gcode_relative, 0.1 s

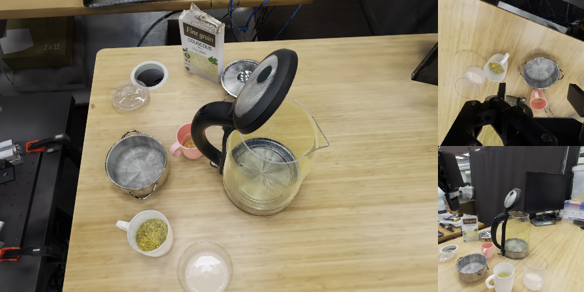R 308 -59 307, 20 -3 -98, -33 94 -10, 81. Camera 554 -244 623, 3 45 -89, 100 -6 0

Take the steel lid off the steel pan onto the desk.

G91 G1 X8.3 Y10.0 Z-0.5 A-0.2 B0.1 C2.3 S77.1
